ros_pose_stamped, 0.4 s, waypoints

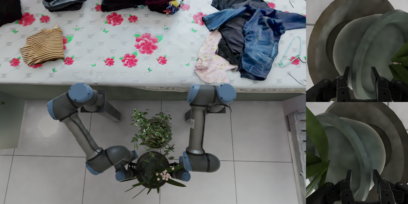R -548 -109 -570, 1 55 -84, 0 -84 -55, 41. L -546 102 -568, 1 -54 -84, 0 -84 54, 40. Camera -276 8 1126, 24 -1 -97, 0 -100 1
right_pose: {position: {x: -0.5475, y: -0.1086, z: -0.5700}, orientation: {x: -0.959, y: 0.000, z: -0.005, w: 0.285}}
right_gripper: {position: 0.0405}
left_pose: {position: {x: -0.5460, y: 0.1022, z: -0.5684}, orientation: {x: 0.959, y: -0.001, z: 0.003, w: 0.283}}
left_gripper: {position: 0.0399}

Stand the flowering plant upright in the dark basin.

right_pose: {position: {x: -0.5475, y: -0.1078, z: -0.5695}, orientation: {x: -0.959, y: -0.001, z: 0.001, w: 0.284}}
right_gripper: {position: 0.0497}
left_pose: {position: {x: -0.5484, y: 0.1012, z: -0.5671}, orientation: {x: 0.959, y: 0.002, z: 0.003, w: 0.285}}
left_gripper: {position: 0.0503}
